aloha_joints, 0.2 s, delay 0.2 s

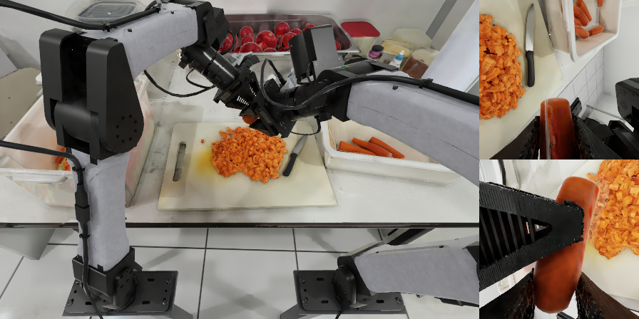R joints 21 76 59 -30 -27 58, 311 -29 201, 42 63 -65, -26 -60 -75, 34. L joints -22 120 112 -72 50 -8, 356 -51 198, -18 -75 -64, -25 -59 77, 29. Camera -82 -2 562, 61 -1 -79, -1 -100 1
[-0.384, 2.099, 1.960, -1.250, 0.872, -0.136, 0.31, 0.368, 1.325, 1.031, -0.519, -0.467, 1.017, 0.36]

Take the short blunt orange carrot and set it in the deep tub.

[-0.380, 2.102, 1.966, -1.258, 0.864, -0.145, 0.00, 0.365, 1.334, 1.045, -0.534, -0.471, 1.017, 0.60]
